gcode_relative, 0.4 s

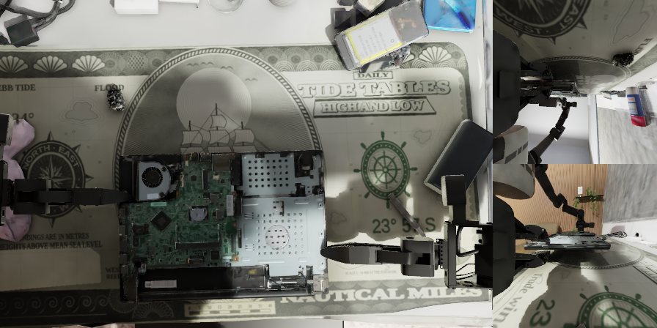R 212 -146 63, 1 96 -30, 0 -30 -96, 20. L 305 200 59, 0 -95 -30, 0 -30 95, 18. Camera 302 1 848, 7 -1 -100, 0 -100 1

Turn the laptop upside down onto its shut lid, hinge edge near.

T1 G91 G1 X-0.5 Y0.9 Z-23.2 A-7.8 B-0.1 C0.2 S0.0
T2 G91 G1 X-0.3 Y-1.0 Z-23.7 A8.7 B0.0 C-0.4 S12.2
